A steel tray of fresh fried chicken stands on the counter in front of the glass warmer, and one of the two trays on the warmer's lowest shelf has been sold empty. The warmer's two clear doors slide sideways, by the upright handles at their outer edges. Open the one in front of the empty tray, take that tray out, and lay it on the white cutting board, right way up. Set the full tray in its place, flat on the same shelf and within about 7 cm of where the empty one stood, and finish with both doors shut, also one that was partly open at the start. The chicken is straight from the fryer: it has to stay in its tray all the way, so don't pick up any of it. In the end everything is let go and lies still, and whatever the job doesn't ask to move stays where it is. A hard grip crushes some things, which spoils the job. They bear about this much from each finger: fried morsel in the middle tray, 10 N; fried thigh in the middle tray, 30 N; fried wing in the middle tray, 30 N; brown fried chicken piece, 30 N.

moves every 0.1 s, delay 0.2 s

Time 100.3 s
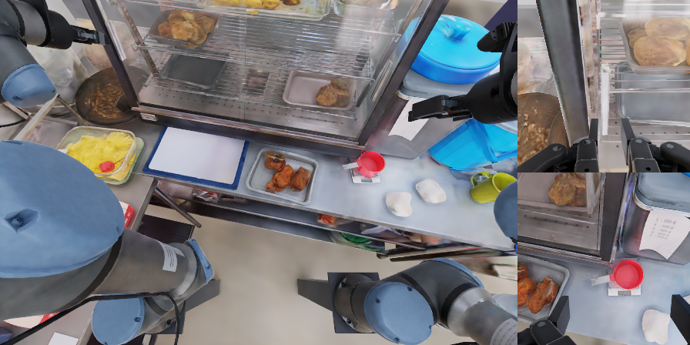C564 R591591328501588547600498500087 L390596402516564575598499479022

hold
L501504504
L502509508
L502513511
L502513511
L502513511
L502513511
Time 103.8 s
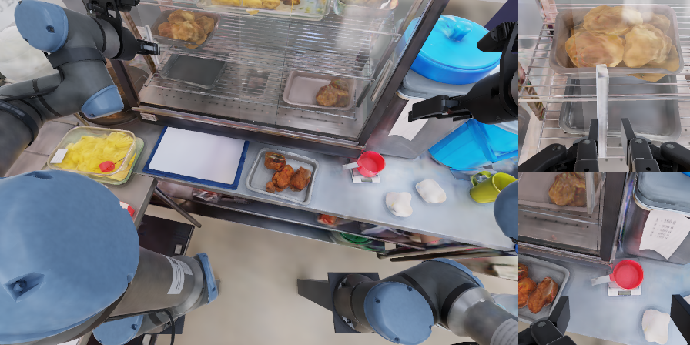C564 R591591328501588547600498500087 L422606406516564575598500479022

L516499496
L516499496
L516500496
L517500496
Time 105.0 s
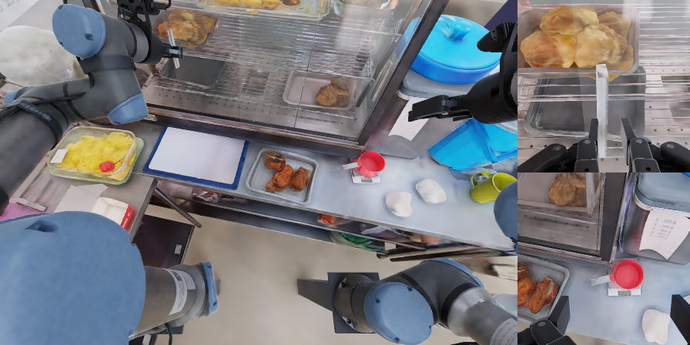C564 R591591328501588547600498500087 L439605402516564575598500479022

L516500496
L517500496
L516499496
L516499496
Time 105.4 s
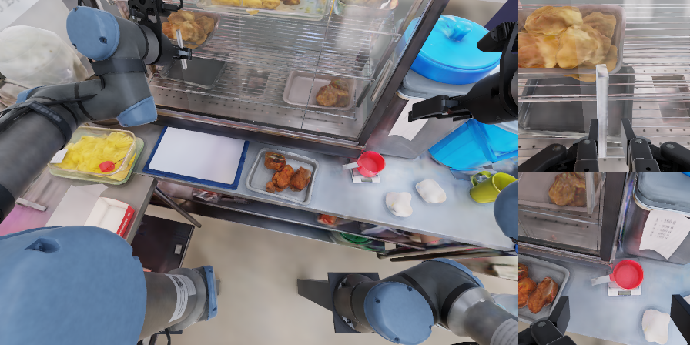C564 R591591328501588547600498500087 L445606401516564575598500479022

L516499496
L516500496
L517500496
L516500496
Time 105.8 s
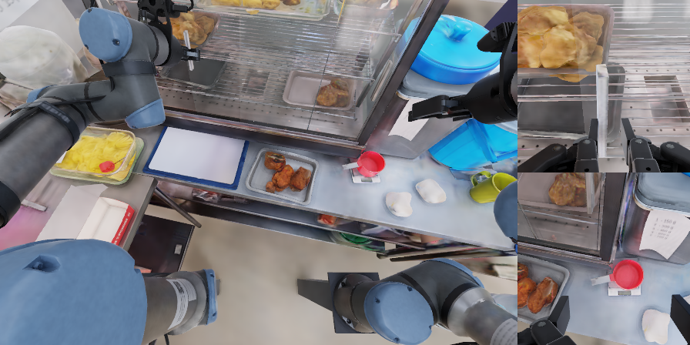C564 R591591328501588547600498500087 L451606399516564575598500479022

L517499496
L516499496
L517499496
L515499496
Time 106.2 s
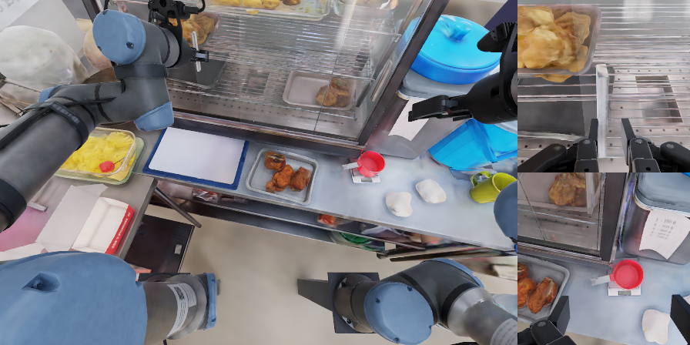C564 R591591328501588547600498500087 L456606398516564575598500479022

L519494497
L522489498
L525485499
L524485499
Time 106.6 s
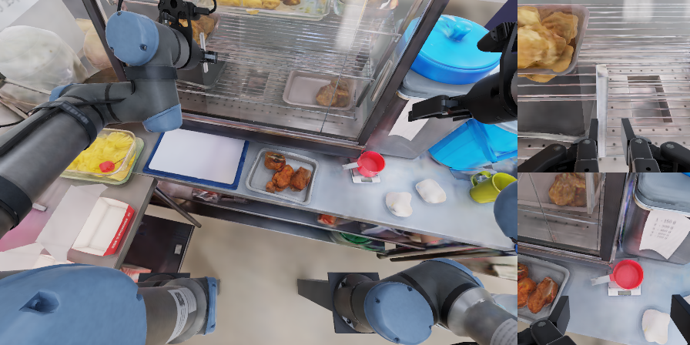C564 R591591328501588547600498500087 L463605397516564575598500479022

L522486499
L522487499
L518490499
L516491499
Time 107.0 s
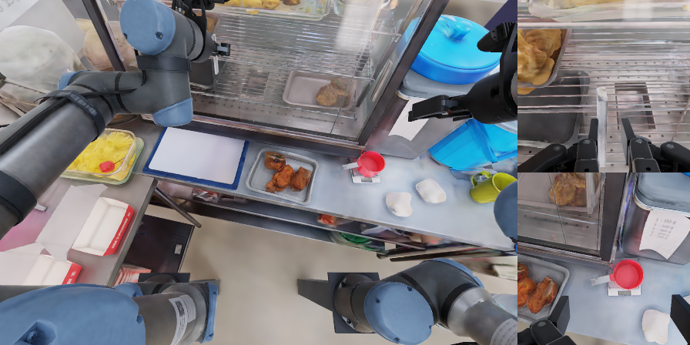C564 R591591328501588547600498500087 L471599397516564575598500479022

L506494499
L499495498
L493489488
L493480477
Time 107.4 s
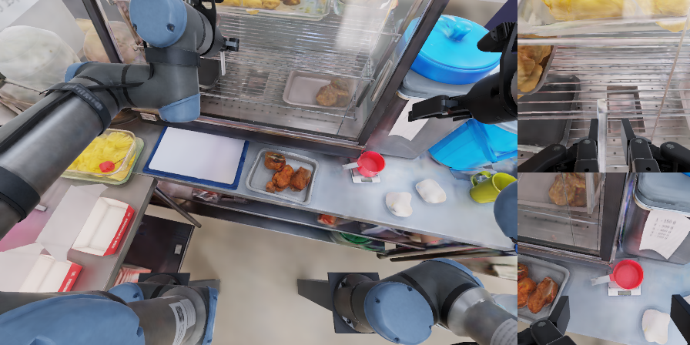C564 R591591328501588547600498500087 L475597396516564575598500479022

L492469464500500500494
L491464458500500500494
L490461454500500500494
L490461454
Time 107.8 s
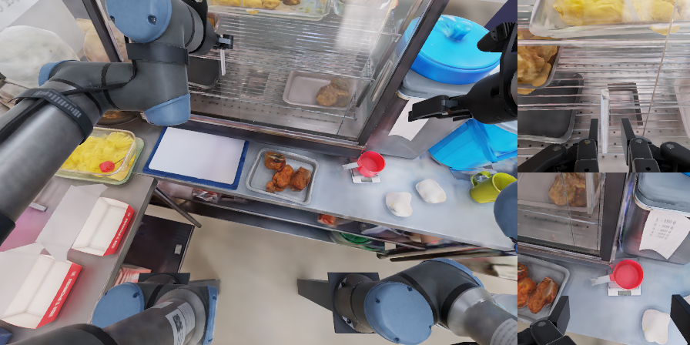C564 R591591328501588547600498500087 L473589388516564575598500479019

L493475471
L497489487
hold
hold
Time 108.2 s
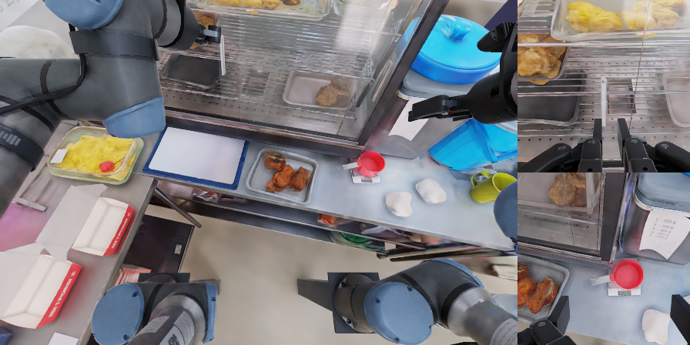C564 R591591328501588547600498500087 L470577374516564575598500479015

hold
L499501501
L498503503500502502500
L496506506500504505500
L494510508500506507500
L492512511500507509500
L490515514501509510500
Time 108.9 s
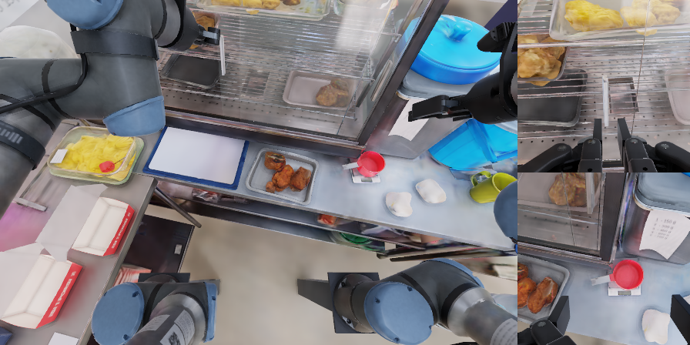C564 R591591328501588547600498500087 L469578375516565574597503476015

L488518516501511512500
L486520518501512513500
L484523519500513515500
L483525520500515516500
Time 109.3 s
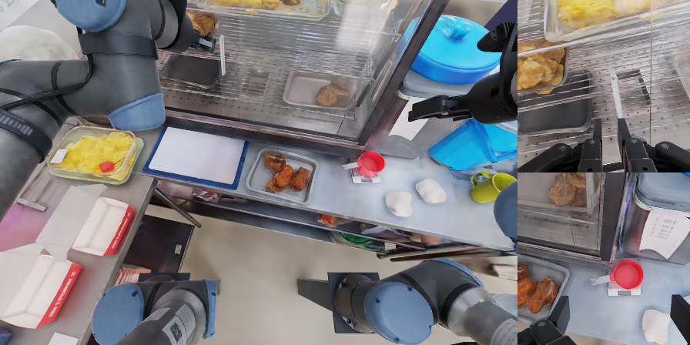C564 R591591328501588547600498500087 L465584380516566573592516465015

L481526521501516516500
L480527521501517516500
L478529521502517517500
L477530520501518518500
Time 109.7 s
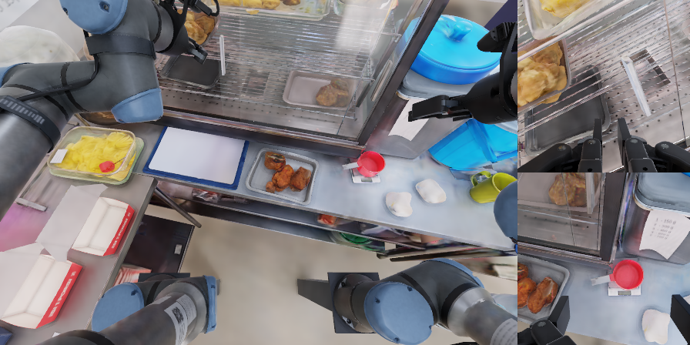C564 R591591328501588547600498500087 L459593387516569570579534449015

L476531520502519518500
L476532519501519517500
L475531518502519517500
L475532517502519517500
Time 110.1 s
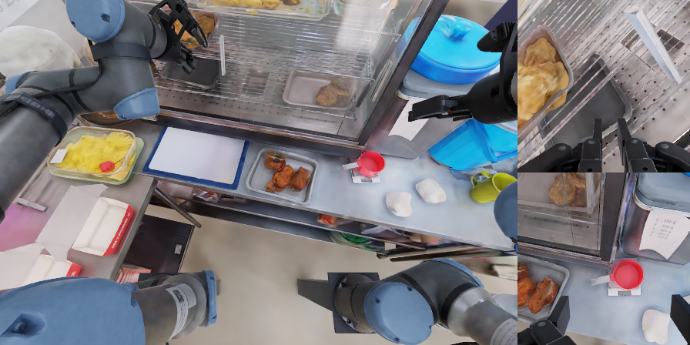C564 R591591328501588547600498500087 L451604395517571568556550434015

L475531516502519516500
L476531514502519515500
L476529512502518514500
L477527511503517514500
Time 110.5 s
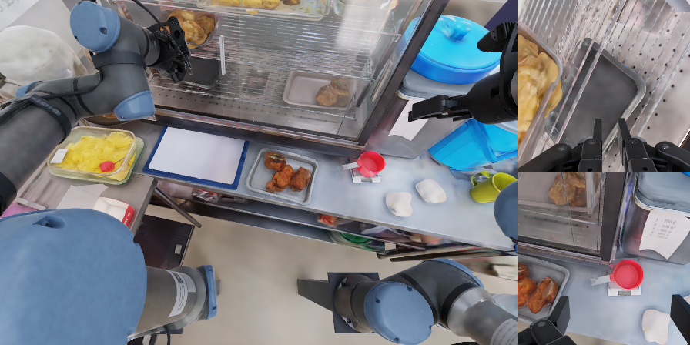C564 R591591328501588547600498500087 L442615401518573566527561425015

L478526510502515513500
L480524509502514511500
L482522508502513510500
L484519506502512509500
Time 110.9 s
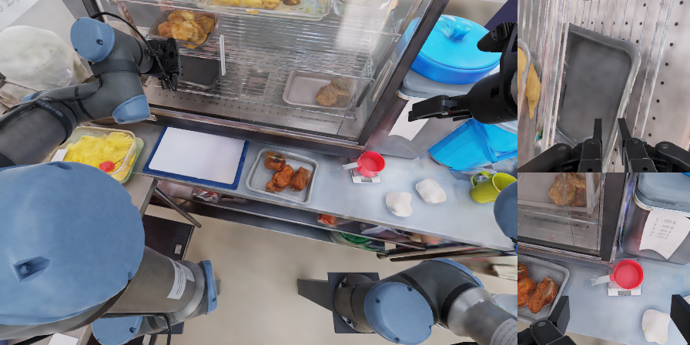C564 R591591328501588547600498500087 L434625405519574564500565424015

L486517505502510508500
L489514503501508506500
L492510503501506504500
L495506501500504502500
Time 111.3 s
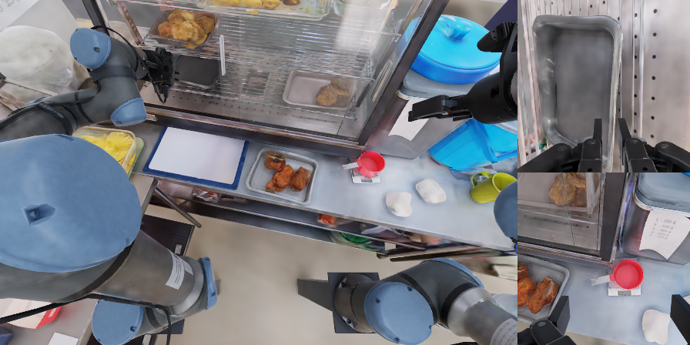C564 R591591328501588547600498500087 L428631407520575563482566427015

L497503500
hold
hold
hold
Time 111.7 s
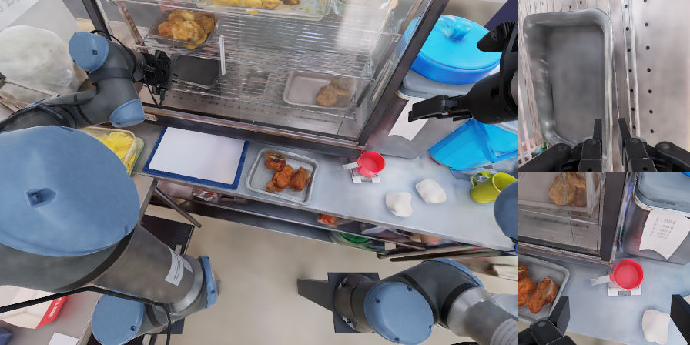C564 R591591328501588547600498500087 L427633408521575563477566429015

hold
L499505504
L498509508
L497512512
L497509510
L497510509
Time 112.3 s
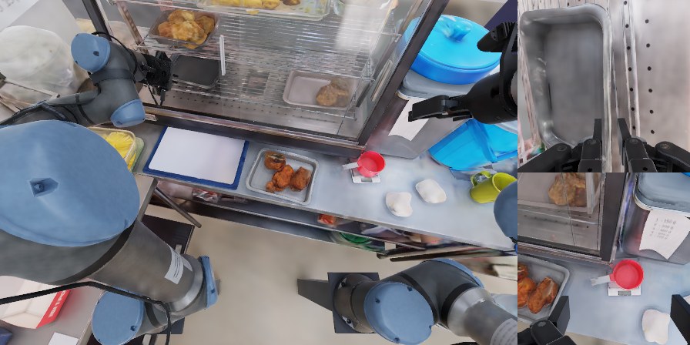C564 R591591328501588547600498500087 L426635409521575562477566428015

L497510510
L497512511
L497511512
L497512511
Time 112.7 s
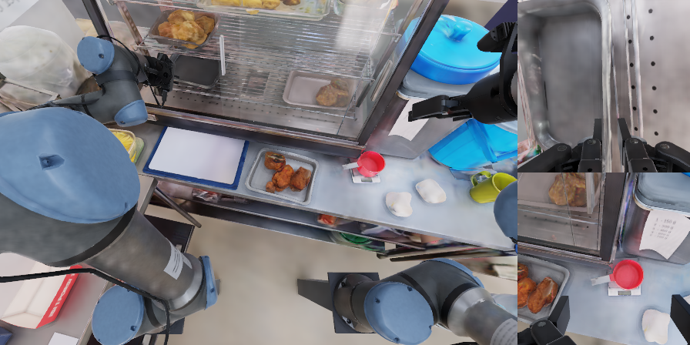C564 R591591328501588547600498500087 L425639413521575562477566428015

L496512511
L498512511
L500511512
L501509511
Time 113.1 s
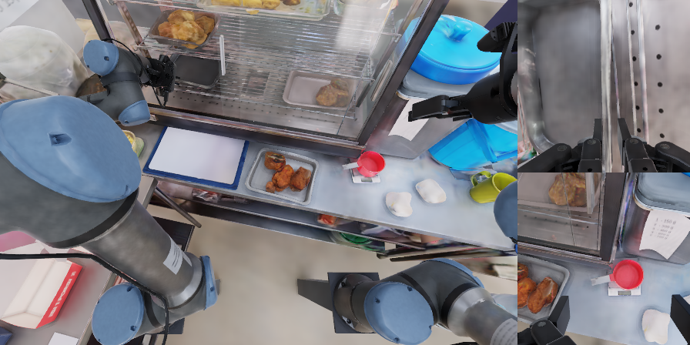C564 R591591328501588547600498500087 L424643417521575562477566428015

L502508509
L502507508
L502505506
L501504505
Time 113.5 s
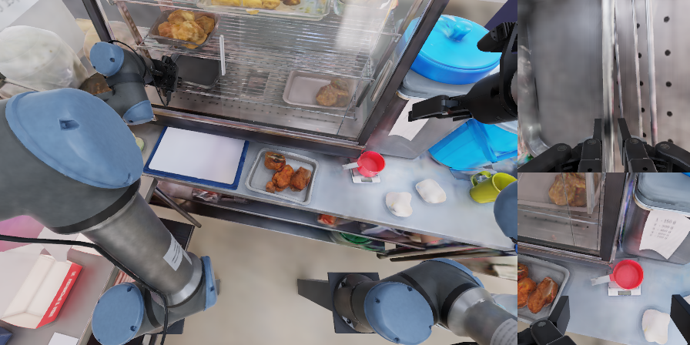C564 R591591328501588547600498500087 L424647420521575562477566428015

L501503502501499500494
L500503501500499500494
L500503499500499500484
L500502500500500500489
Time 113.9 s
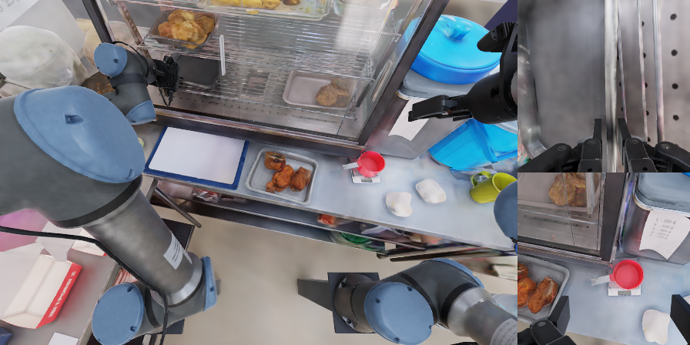C564 R591591328501588547600498500087 L424648422521575563477566429013

L500501500500500500490
L501500500500500500495
L501500500500500500495
L500500500500500500495
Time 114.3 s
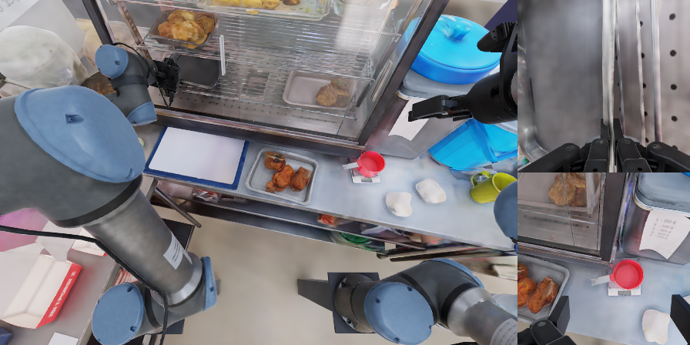C564 R591591328501588547600498500087 L424649422520575563477566429005

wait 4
L500496497
L500492495
L502485487500496500495
L505481483501492500495
L506481480501491501495
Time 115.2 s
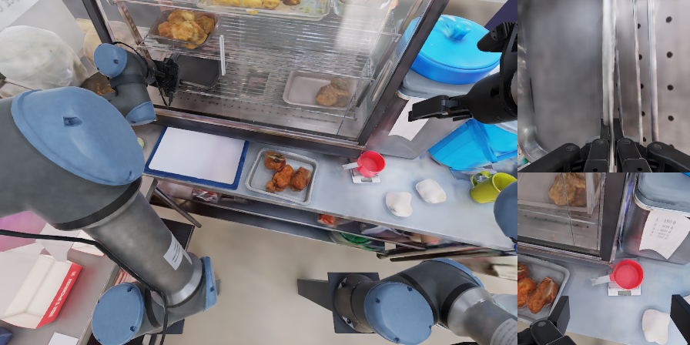C564 R591591328501588547600498500087 L424648420520575562478566428005

L506483483501492501495
L503489490500496500495
L502494497
L500498501
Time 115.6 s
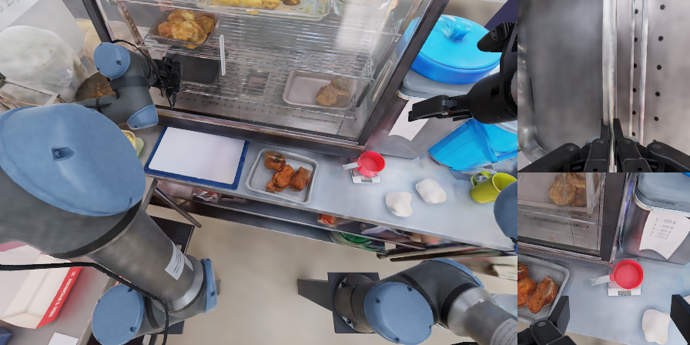C564 R591591328501588547600498500087 L426642414514575564484566426005

L500498501
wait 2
L497497496
L489493483
L478487464499500501495
L470483444
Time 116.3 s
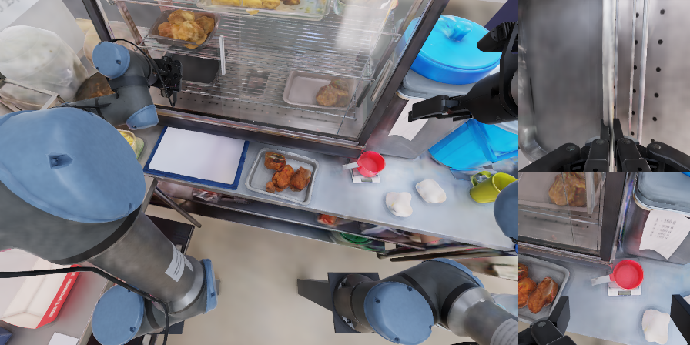C564 R591591328501588547600498500087 L426641412514575564485566426005

L467482428498500501495
L470486415
L476491408
L485500406
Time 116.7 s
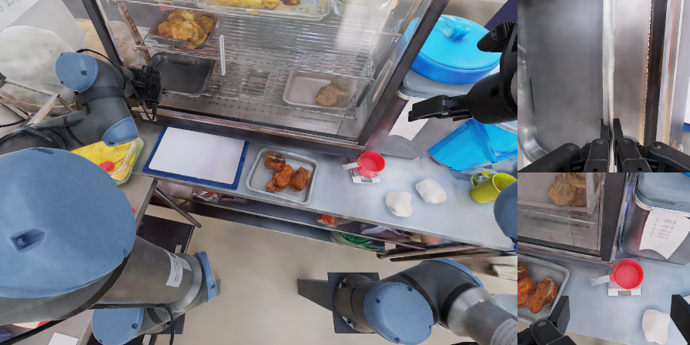C564 R591591328501588547600498500087 L415636392513577563485564425005

L494507410
L503516417
L509521428
L512525441502500500495
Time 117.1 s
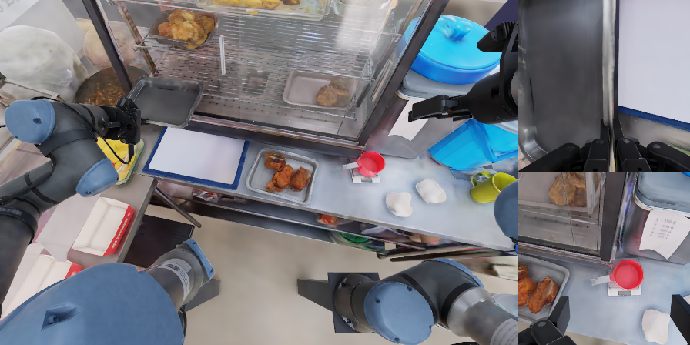C564 R591591328501588547600498500087 L410636358513577563485564425005

L512525455
L510522469502500499495
L507514482
L503506493
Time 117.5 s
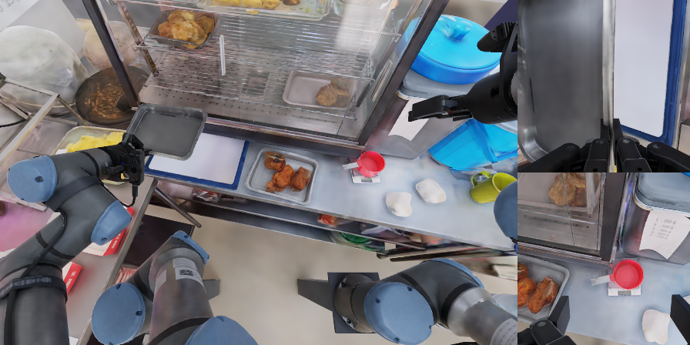C564 R591591328501588547600498500087 L414645338513576564485565426005

L501501498
hold
hold
hold
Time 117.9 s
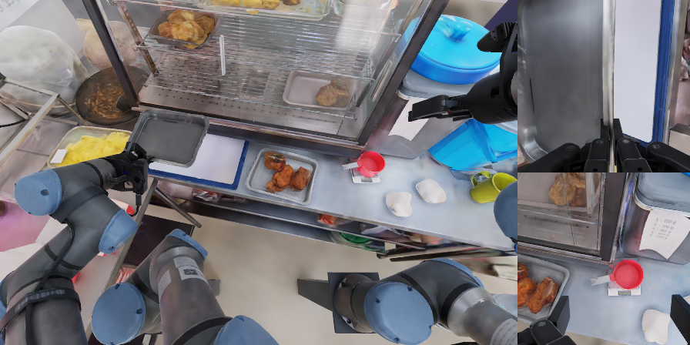C564 R591591328501588547600498500087 L415647335513575564485566426005

hold
L499502501
L497509503
L494519505
L493528506
L494535506
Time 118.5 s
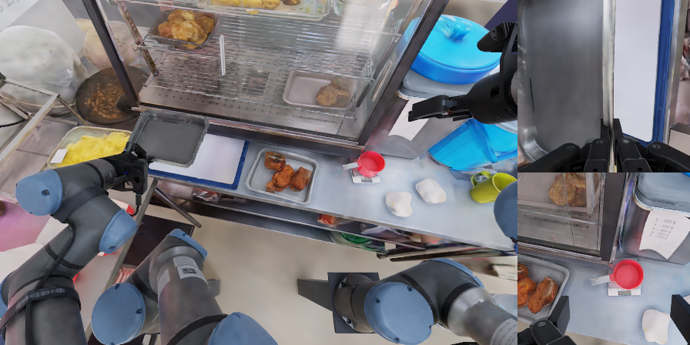C564 R591591328501588547600498500087 L415649335513575565485566426005

L496539505
L499541503
L501540500
L504537497
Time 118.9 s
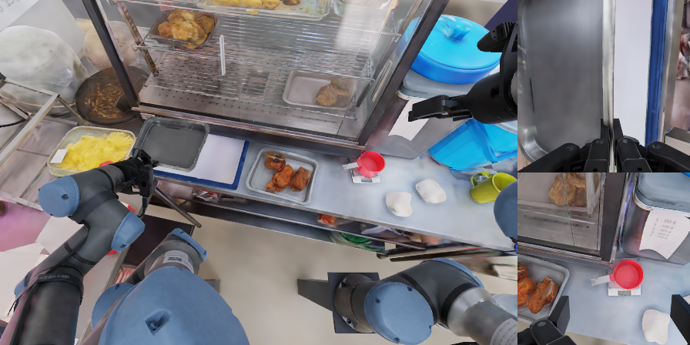C564 R591591328501588547600498500087 L412661337513575565485566426005

L506532495
L507526495
L507519495
L505512497
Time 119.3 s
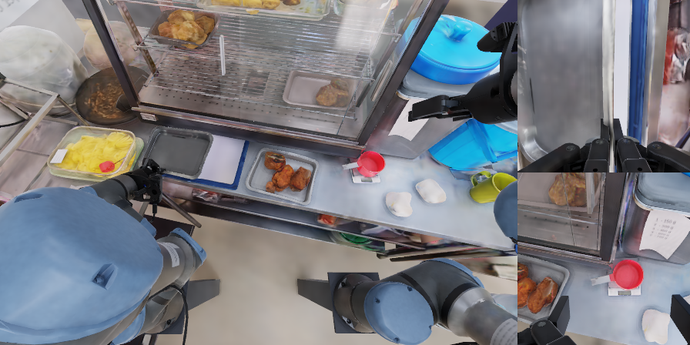C564 R591591328501588547600498500087 L414674336513575565485566426005

L502505498
hold
hold
hold
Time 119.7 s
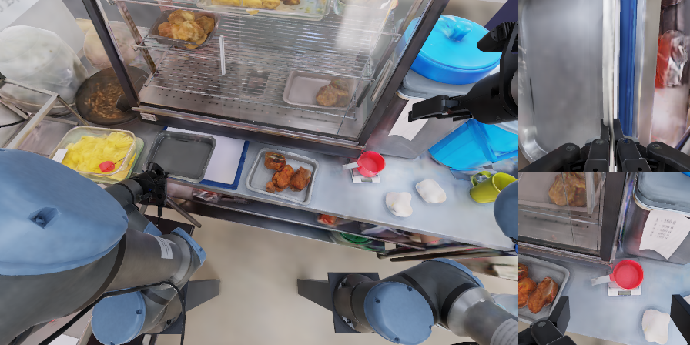C564 R591591328501588547600498500087 L415678335514575564485566426005

hold
L501506502
L501511505
L502514506
L502514506
L501514506
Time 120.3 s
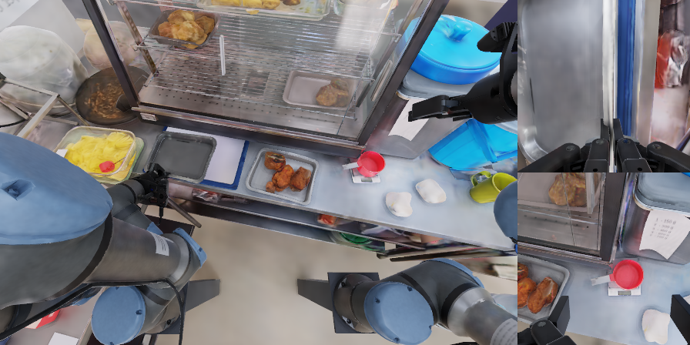C564 R591591328501588547600498500087 L416680336513575564485566426005

L501515507
L500510505
L501508503
L500507502
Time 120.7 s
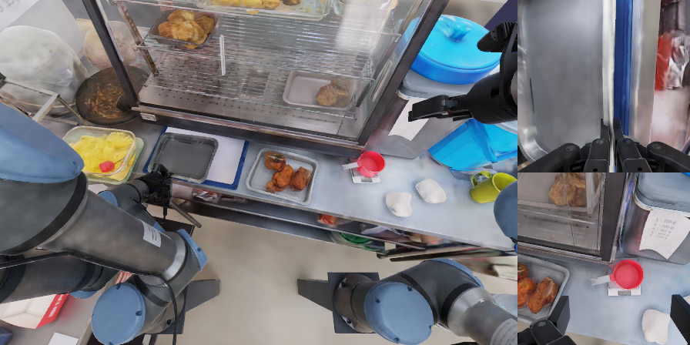C564 R591591328501588547600498500087 L416685338514575564485566426005

L500506502
L500503501
L500500500501499500514
L500500500501499500509
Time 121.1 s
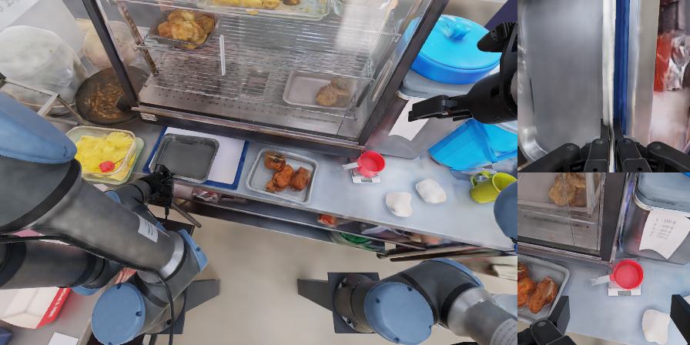C564 R591591328501588547600498500087 L416688339514575564485566426005

L500501500500500500509
hold
hold
hold
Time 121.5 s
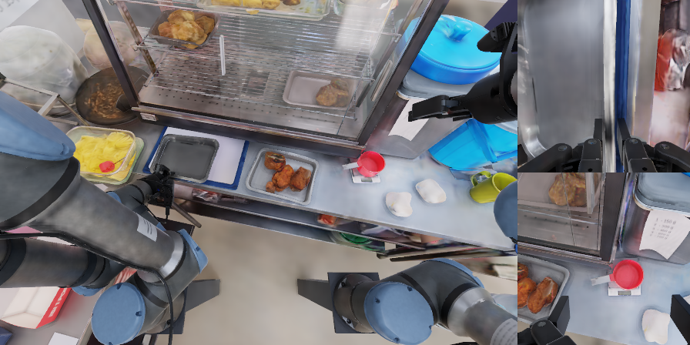C564 R591591328501588547600498500087 L416688339513575565485566426014

hold
hold
hold
hold
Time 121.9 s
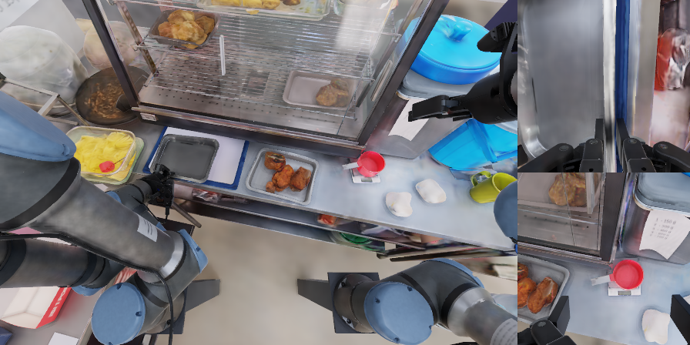C564 R591591328501588547600498500087 L416688339513575565485566426013

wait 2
L499492493
L498484486
L500470481
L504463481
L516454482501500501506
L526451483501500501506
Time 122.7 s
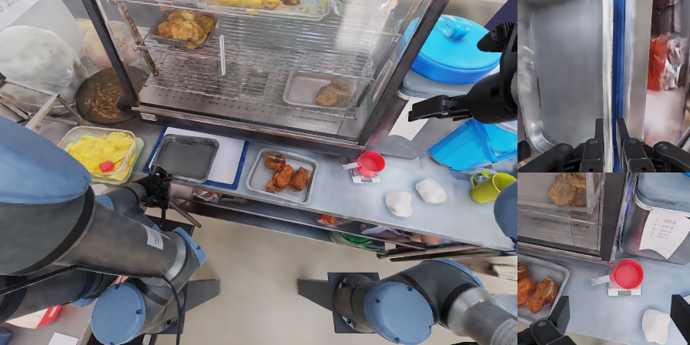C564 R591591328501588547600498500087 L416681334514575564486566426013

L540454484501500501506
L546459483
L551464482
L551464481
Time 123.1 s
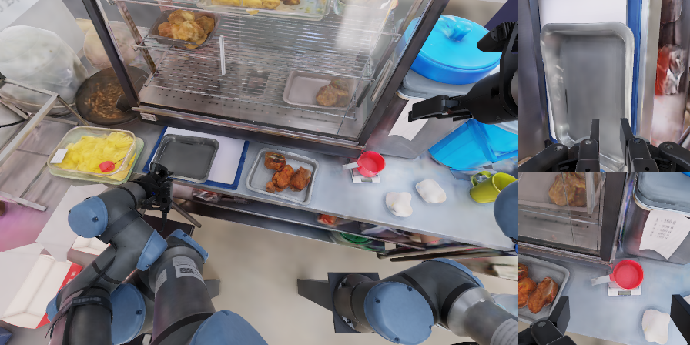C564 R591591328501588547600498500087 L427665328513575565485566426020

L551464482
L551464482
L551465482
L551465481
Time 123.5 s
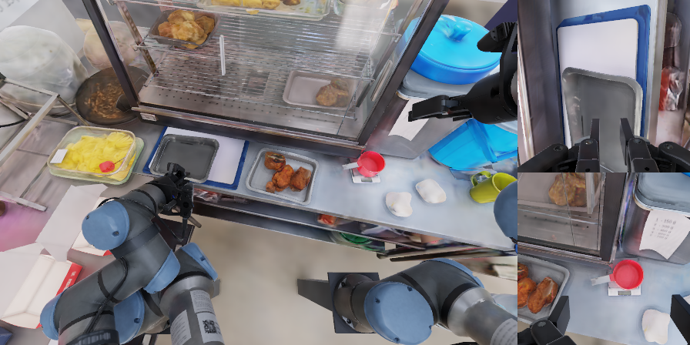C564 R591591328501588547600498500087 L445652321513575565485566426020

L543471484
L534476488
L517487495
L507494498
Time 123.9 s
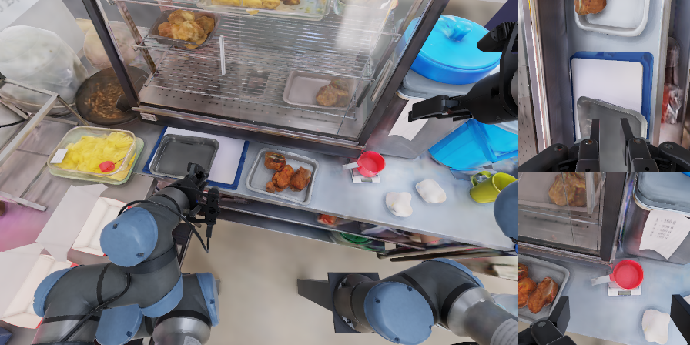C564 R591591328501588547600498500087 L463641314513575565485566427020

hold
hold
hold
hold
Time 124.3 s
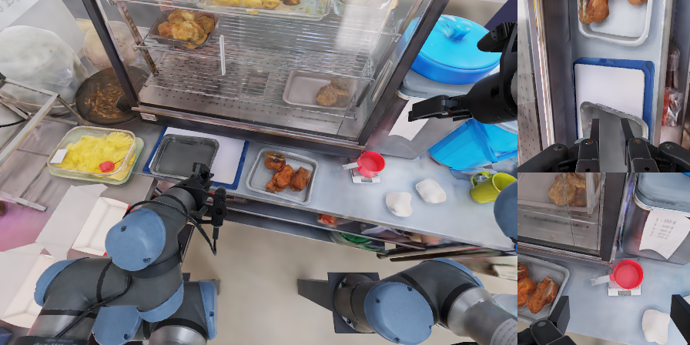C564 R591591328501588547600498500087 L466639314513575565485566427020

L502500501
L506502503499500500500
L514505506498501499500
L522508509497502499500
L531513511497502500500
L539519512496502500500
L547526510497502500500
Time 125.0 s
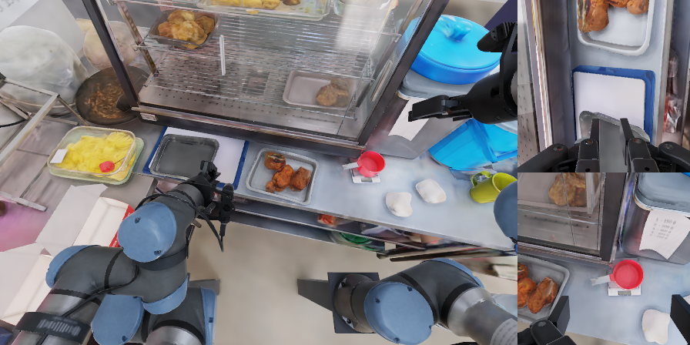C564 R591591328501588547600498500087 L471641316514576563484564425020

L554532506497503500500
L559537500498503501500
L562541494499503501500
L561544487500503501500
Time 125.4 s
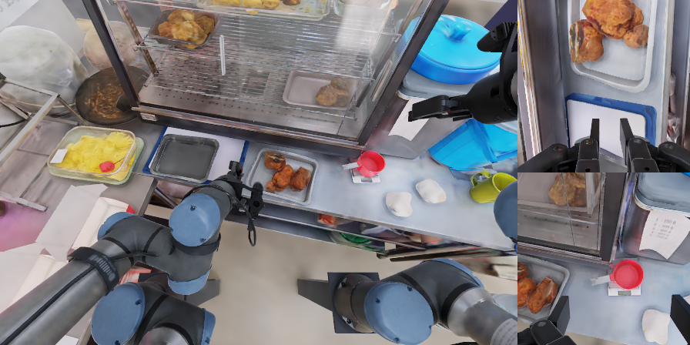C564 R591591328501588547600498500087 L488651318516579559482561423020

L557545482500503501500
L550543478500503501500
L541537478
L531529481501502500500
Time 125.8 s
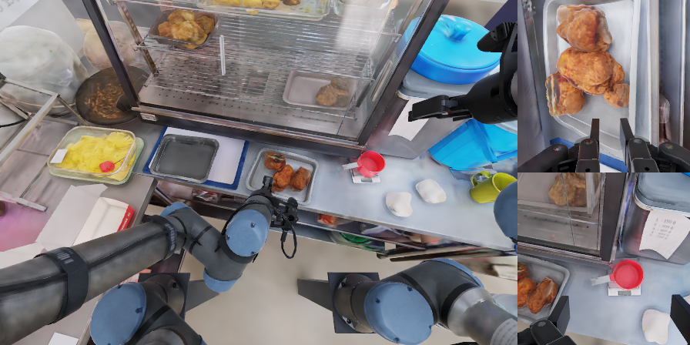C564 R591591328501588547600498500087 L510666314517580558478561424020

L519518488
L508508494
L502502499
hold
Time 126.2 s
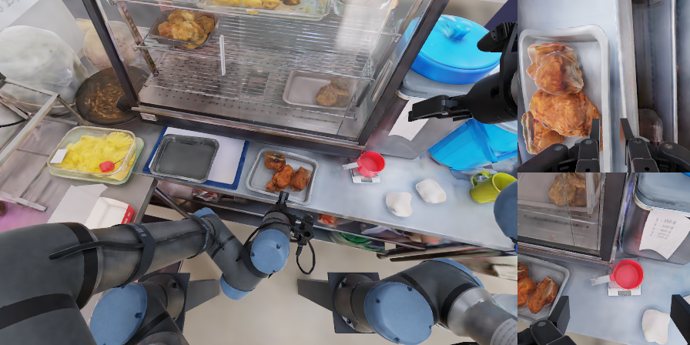C564 R591591328501588547600498500087 L520676307518579558476561425020

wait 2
L502504504
L504508508
L505512511499500500500
L505510508
